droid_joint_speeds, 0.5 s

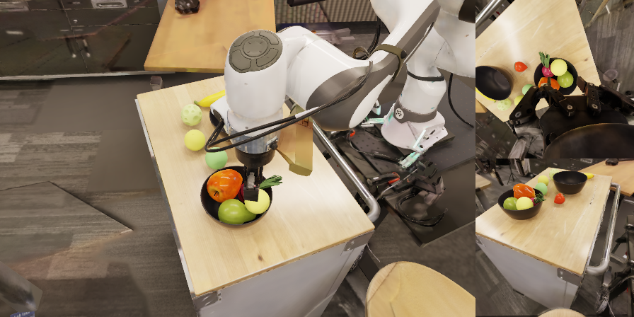R joints 25 28 -11 -79 0 101 45, 645 174 155, -9 -12 -99, 50 85 -15, 65. Camera 843 557 728, -25 -60 -76, -92 38 0

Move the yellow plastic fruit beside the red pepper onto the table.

[0.03, 0.06, -0.01, -0.27, -0.09, 0.30, -0.04, 0.25]
